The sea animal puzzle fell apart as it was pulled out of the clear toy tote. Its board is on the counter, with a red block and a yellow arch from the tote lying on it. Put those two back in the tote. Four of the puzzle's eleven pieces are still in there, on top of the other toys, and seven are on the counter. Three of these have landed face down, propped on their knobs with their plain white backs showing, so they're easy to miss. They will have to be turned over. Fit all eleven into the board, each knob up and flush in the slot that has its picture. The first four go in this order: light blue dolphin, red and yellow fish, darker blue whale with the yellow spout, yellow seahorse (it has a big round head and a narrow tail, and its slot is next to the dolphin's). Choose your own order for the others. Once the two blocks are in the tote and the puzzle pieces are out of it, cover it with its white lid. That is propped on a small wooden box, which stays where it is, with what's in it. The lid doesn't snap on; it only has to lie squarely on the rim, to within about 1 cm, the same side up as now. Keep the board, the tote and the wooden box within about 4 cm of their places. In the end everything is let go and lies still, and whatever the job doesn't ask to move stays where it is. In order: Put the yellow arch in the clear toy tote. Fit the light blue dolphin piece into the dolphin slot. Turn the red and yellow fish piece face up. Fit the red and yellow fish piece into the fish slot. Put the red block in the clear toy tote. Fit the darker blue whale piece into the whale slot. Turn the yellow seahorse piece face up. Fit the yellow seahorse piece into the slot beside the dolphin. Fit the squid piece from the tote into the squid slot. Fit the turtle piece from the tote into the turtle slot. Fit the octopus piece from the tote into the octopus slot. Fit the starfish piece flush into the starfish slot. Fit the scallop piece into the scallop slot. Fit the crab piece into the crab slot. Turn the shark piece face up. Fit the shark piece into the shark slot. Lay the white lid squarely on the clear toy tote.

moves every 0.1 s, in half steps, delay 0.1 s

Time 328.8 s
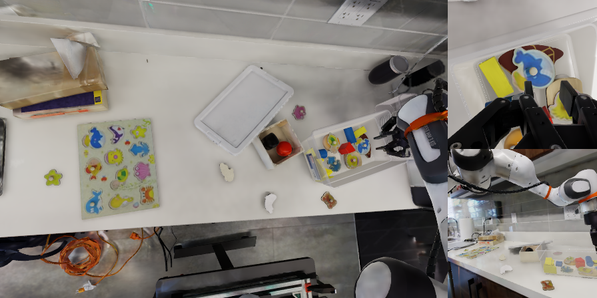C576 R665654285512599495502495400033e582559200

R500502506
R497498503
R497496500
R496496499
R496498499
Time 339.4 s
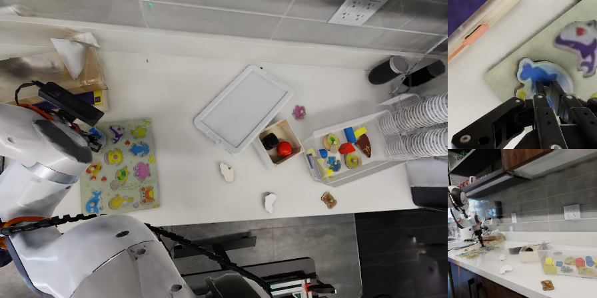C576 R424669284504598519588506452011e505569194

R496506504
R496506504
R497506503
R499502501
R500498497
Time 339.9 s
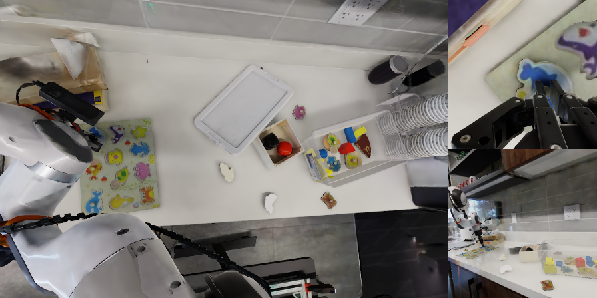C576 R424670285504598519588506453011e505570195

R501498496
R503498494
R503498494
R503498494
R503498494
R503498494
R504498493
R505500491
R505500491
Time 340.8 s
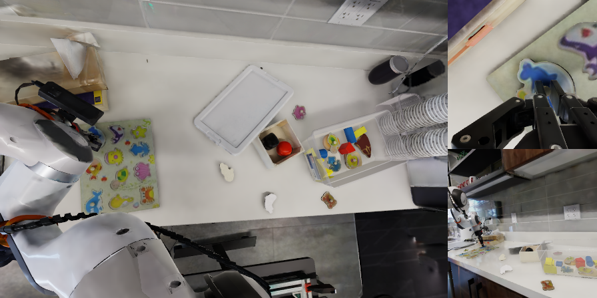C576 R423670285503598519588506453011e505570195

R505500491
R507500493
R505500494
R505498497497500500515
R504498498497500500515
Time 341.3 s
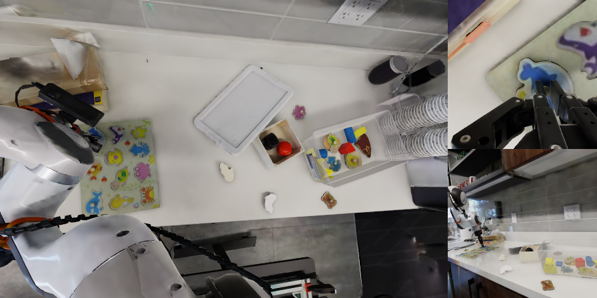C576 R424670284503598520588506454011e505569194

R503498500499500501515
R499494501499500501506
R496492502
R494492500
R494494500
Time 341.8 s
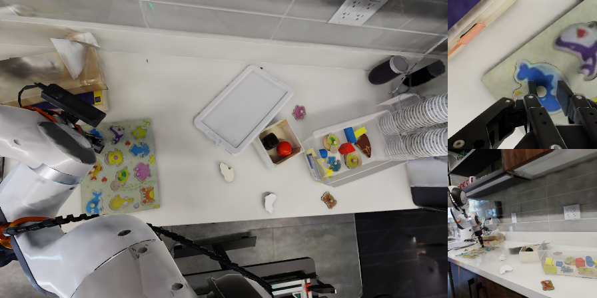C576 R425670284503598519588506453026e506569194

R497498500
hold
hold
hold
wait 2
R497486497
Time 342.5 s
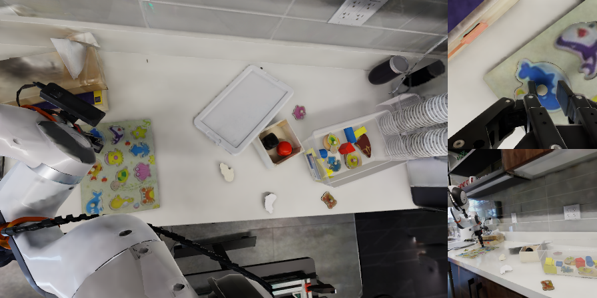C576 R424669284503598519588507454026e506568194

R497470495
R515454486504504496500
R536446478508508494500
R583454464516516485510
R624466455526524477510
R660480447535528473515
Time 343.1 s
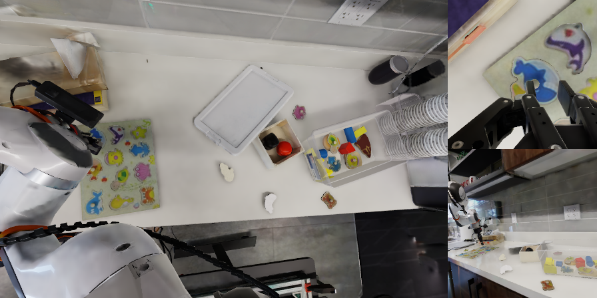C576 R428663282505597522587506451033e508562191

R678488439539530471507
R687492432539532471513
R690490429539532471508
R687488429538532470516
R685486432538532470511
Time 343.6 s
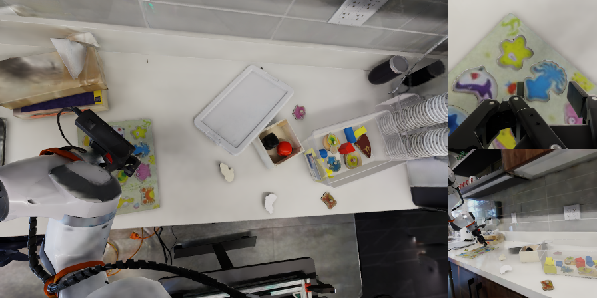C576 R459663274530587538577501437051e513546179

R682486435536532468516
R681482436536532465509
R678480439535530464516
R674478444535530464508
R657478450534526466512
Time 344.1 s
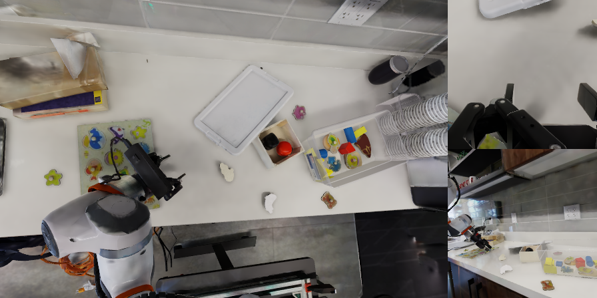C576 R492664263556570544563498423073e518538171

R645476458531524466506
R617476468527520470508
R596476476524516476500
R567476488522510482500
R547476496518506486500
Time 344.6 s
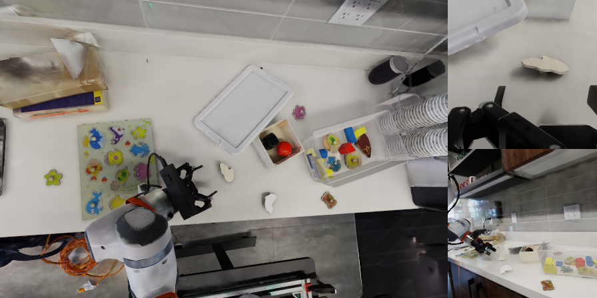C576 R517664254575552541550496414086e519537170

R524476503516502491500
R509476508514500494500
R501476511512498495500
R499478513511498497500
R498478514511498497500
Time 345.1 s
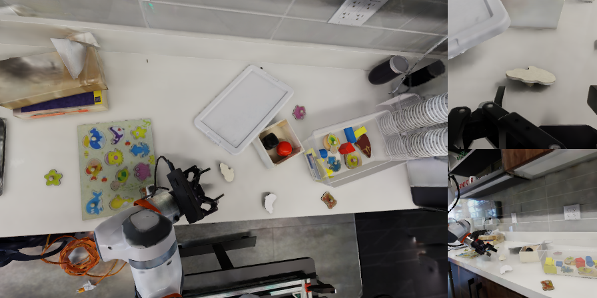C576 R522664252578549540547496412086e519537169

R498478514511498497500
R498482511510498498500
R498486509507498498500
R497492506
R500496503
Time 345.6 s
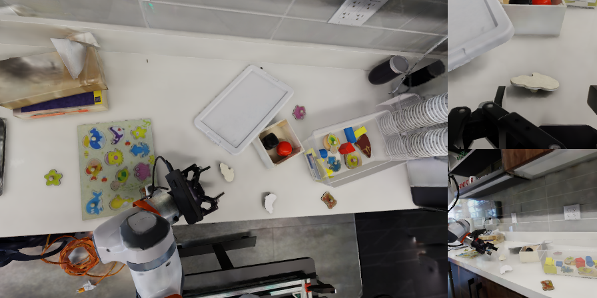C576 R522662253578545543548500412086e518537169

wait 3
R510512507
R521524513
R535540524
R548558530
R547566531
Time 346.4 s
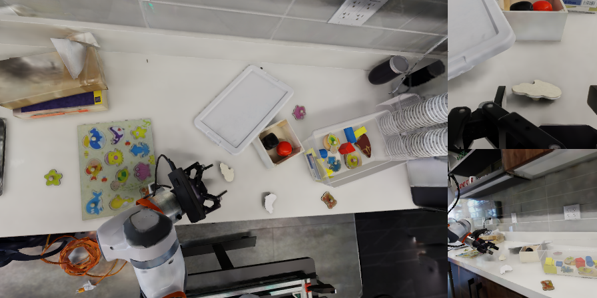C576 R525661255579544544548500413086e518537169

R543564527
R531556522
R522548520497498506500
R511538515497498506500
R503532511497500506500
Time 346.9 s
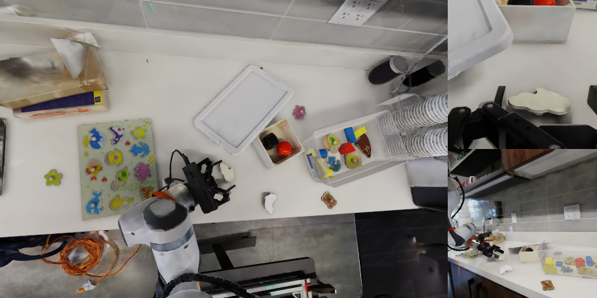C576 R532668259579543544548500412086e517540174

R499528507497500506500
R497526506497500506500
R496526507496500504500
R496526507496500504500
R497522506
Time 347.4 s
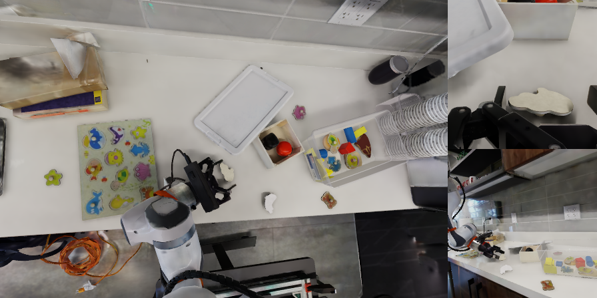C576 R533669260579544544548500412086e517540174

R497516506
R497508506499500501460
R497502503499500501460
R497500500500500500460
R497498497500500500460
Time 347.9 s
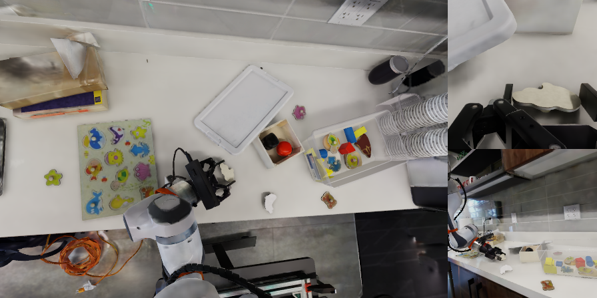C576 R533672261578545543548500412071e516542176

R498498496500500500460
R500498497500500500460
R500498497500500500460
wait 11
R503482497
R503464497
R491442492492504512490
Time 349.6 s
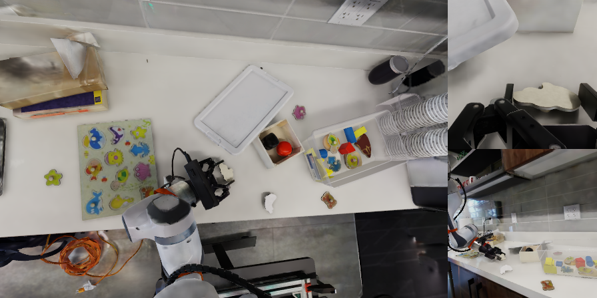C576 R532671261578546543549501413070e517541175

R481424485486508522490
R463426475475514542490
R450436469469518558490
R440454465467520570490
R436466464467520575490
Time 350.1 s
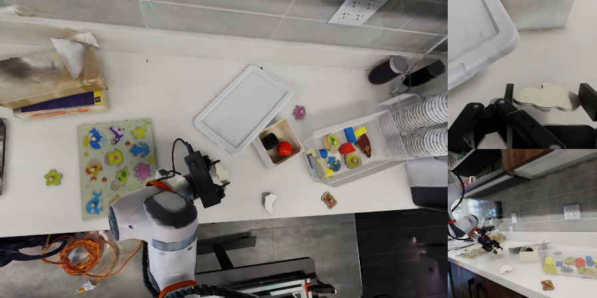C576 R525661259570564531541500409070e527533170

R433476464470518578490
R430484464473518578490
R429490466476518578490
R427492467479518578490
R428496470483518579490
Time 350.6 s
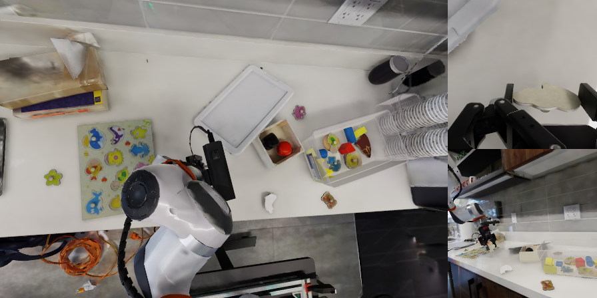C576 R512657252533594508526499404070e540527163

R429498471486520579490
R431502473490520580490
R432504474492520578490
R435508477496522577490
R435512480499522577490
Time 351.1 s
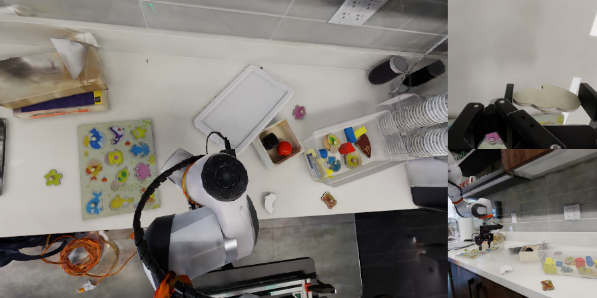C576 R497658246481598495513497401070e545525160

R442518483501522571490
R448526486504520565490
R464546495505516548490
R474564499503510535490
R486566504503504521490
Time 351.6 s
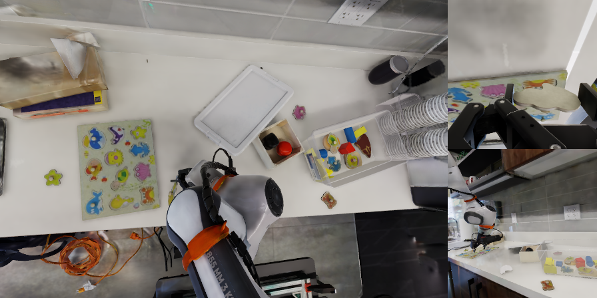C576 R485661241441581499500499400070e544526162

R495562509502502510490
R498542514
R497524519
R497510521
R500506521
